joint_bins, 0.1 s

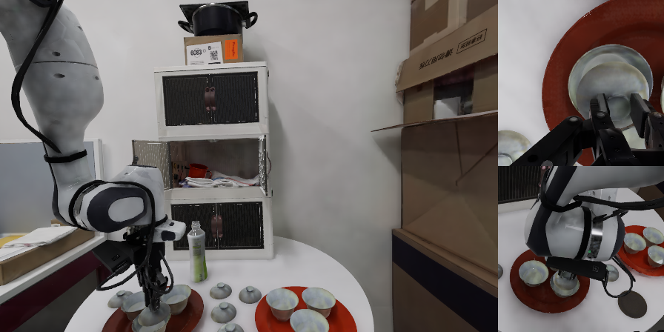R joints 25 15 -16 -154 17 168 12, 404 42 94, 1 -1 -100, 32 95 -1, 26. Camera 25 -382 459, 92 37 -6, 37 -93 -4

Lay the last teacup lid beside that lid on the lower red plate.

134 127 129 128 127 127 151 1
